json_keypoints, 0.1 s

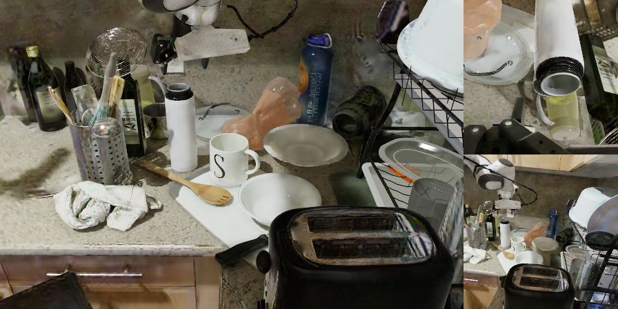R 531 364 281, 10 51 -85, -98 20 0, 88. Camera 116 -407 589, 49 70 -52, 82 -58 0
{"arm": {"points": [519.2, 302.2, 383.8, 584.1, 352.9, 281.2, 478.3, 374.2, 281.5]}}

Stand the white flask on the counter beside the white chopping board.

{"done": true}
